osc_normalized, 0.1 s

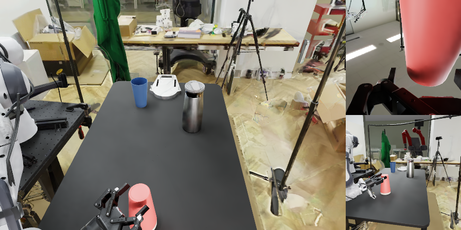R 596 -259 161, 62 72 31, -76 65 1, 87. Camera 744 -618 717, -12 79 -60, 99 15 1

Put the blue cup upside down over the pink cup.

[-0.073, -0.034, 0.111, 0.031, 0.055, 0.016, -1.00]
